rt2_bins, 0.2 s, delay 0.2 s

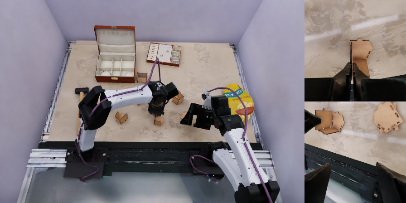R 145 -189 118, 41 51 -76, 6 -84 -53, 79. L 207 -31 66, 25 -6 -97, -22 -98 1, 3. Camera -193 -7 960, 47 0 -88, 3 -100 2

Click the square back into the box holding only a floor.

0 128 128 128 128 128 128 23 128 128 126 128 128 128 255
